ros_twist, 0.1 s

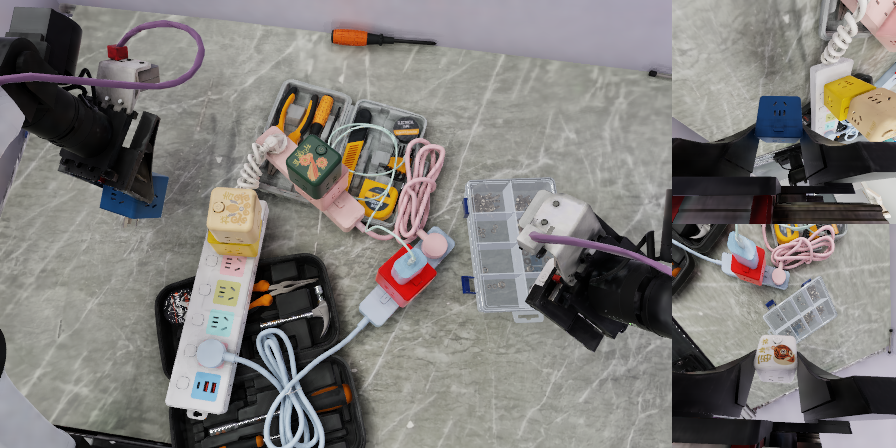R 307 -238 208, 33 39 -86, 90 -42 16, 58. L 375 309 139, 11 -24 -96, -20 -95 22, 60. Camera 157 -3 787, 30 5 -95, 15 -99 0

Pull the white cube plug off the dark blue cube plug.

right_twist: {linear: {x: -0.017, y: -0.086, z: -0.070}, angular: {x: -0.30, y: 0.20, z: -0.05}}
right_gripper: {position: 0.044}
left_twist: {linear: {x: 0.006, y: 0.016, z: -0.034}, angular: {x: 0.15, y: 0.16, z: 0.15}}
left_gripper: {position: 0.044}
